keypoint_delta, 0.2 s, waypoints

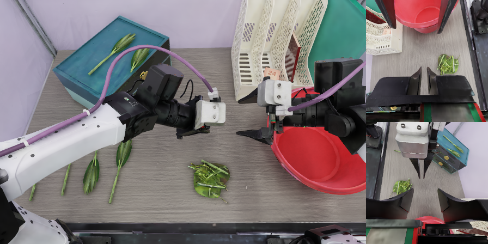R 129 455 277, -90 37 22, 10 -34 94, 72. L 55 527 289, 84 53 7, -7 23 -97, 11. Camera 707, -1 86 50, 100 2 0

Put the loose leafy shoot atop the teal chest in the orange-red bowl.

R498506498501500501499505494 L504480500512482511511479501
